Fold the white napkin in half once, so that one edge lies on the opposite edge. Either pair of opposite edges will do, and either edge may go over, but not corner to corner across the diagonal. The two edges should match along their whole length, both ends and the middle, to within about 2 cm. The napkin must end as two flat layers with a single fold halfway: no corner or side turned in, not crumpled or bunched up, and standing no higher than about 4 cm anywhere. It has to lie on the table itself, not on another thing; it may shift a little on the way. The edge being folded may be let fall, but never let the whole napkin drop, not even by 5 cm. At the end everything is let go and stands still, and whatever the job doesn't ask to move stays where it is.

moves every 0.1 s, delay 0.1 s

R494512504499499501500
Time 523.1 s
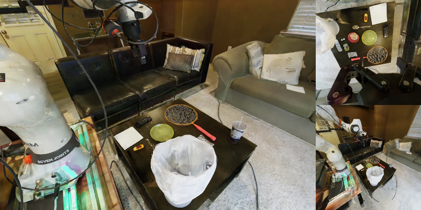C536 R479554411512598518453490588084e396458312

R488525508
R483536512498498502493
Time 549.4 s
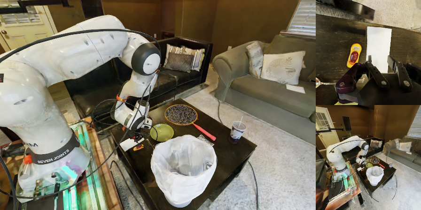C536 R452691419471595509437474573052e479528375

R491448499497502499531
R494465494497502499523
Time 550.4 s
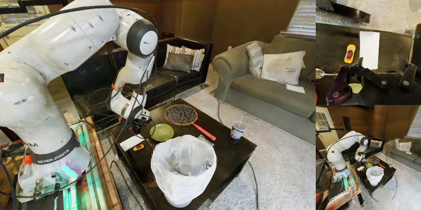C536 R449678419471595508438475574084e477515375

R502499498
R502502498
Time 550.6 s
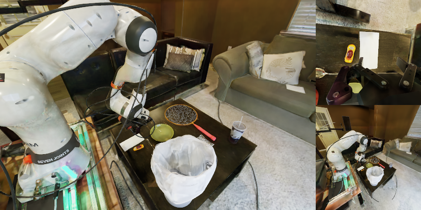C536 R449677419471595507438476575084e476514375

R501503499
R501503499
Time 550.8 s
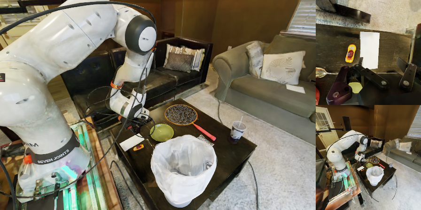C536 R450677418472596507438476575084e476514375

R500502500
R500502501
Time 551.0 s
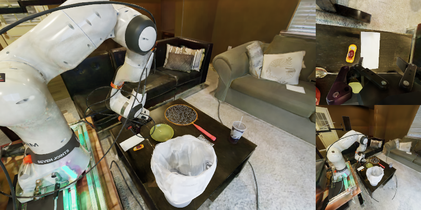C536 R450677418472596507438476575084e476514375

R499502501
R499502501
R499502501
R499502501
R499502501
R499502501
R499502501
R500502502
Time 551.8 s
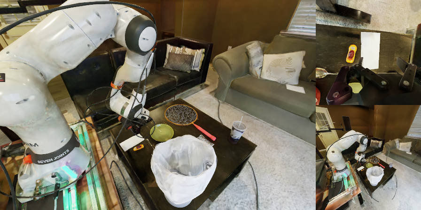C536 R450677418471596507438476575084e476514375

R500501502
R501501503
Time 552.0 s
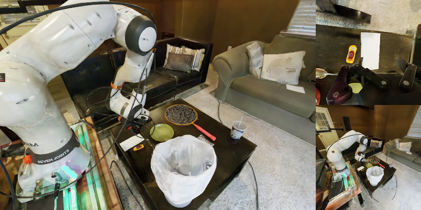C536 R450677418471596507438476575084e476514375

R501500503
R501500502
hold
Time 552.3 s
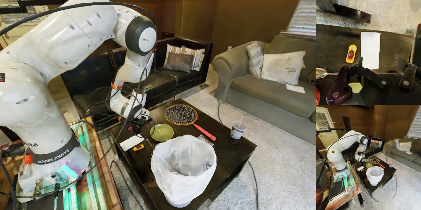C536 R450678418472596507438476575084e476514375

hold
hold
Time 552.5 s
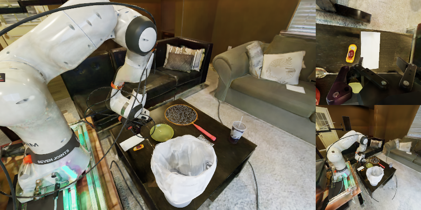C536 R450678418472596507438476575084e476514375

hold
hold
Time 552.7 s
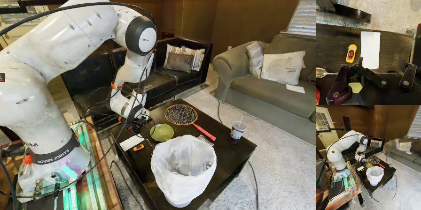C536 R450678418472596507438476575084e476514375

hold
hold
